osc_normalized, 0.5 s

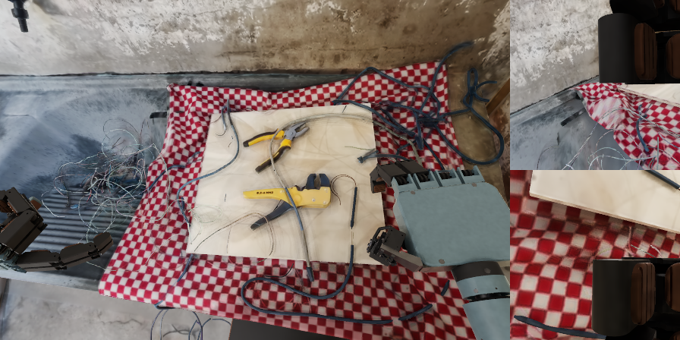R 419 -129 159, -10 8 -99, -97 20 11, 79, tips -75 -63 116, -94 -151 119, -73 -169 115, -14 -81 61, 5 -92 53. L 362 428 205, 93 2 -35, 2 -100 -2, 147, tips -81 47 121, -118 210 87, -92 222 82, -12 82 61, 8 92 52. Camera 292 -9 604, 39 21 -90, 16 -97 -16

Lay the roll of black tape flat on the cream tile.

[0.362, -0.400, 0.077, -0.089, -0.138, -0.071, -0.10, 0.000, 0.000, 0.000, 0.000, 0.000, 0.000, 0.000, 0.000, 0.000, 0.000, 0.000, 0.000, 0.000, 0.000, 0.000, 0.000, 0.000, 0.000, 0.000, 0.000, 0.000, -1.00, 0.000, 0.000, 0.000, 0.000, 0.000, 0.000, 0.000, 0.000, 0.000, 0.000, 0.000, 0.000, 0.000, 0.000, 0.000]
